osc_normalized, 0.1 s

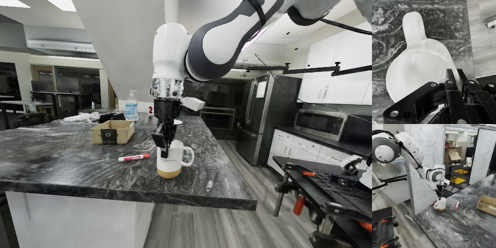R 644 86 99, -1 0 -100, 0 100 0, 6. Camera 503 425 273, 23 -95 -21, -97 -25 8

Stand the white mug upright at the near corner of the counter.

[-0.053, -0.020, 0.067, 0.001, -0.002, 0.096, 0.99]
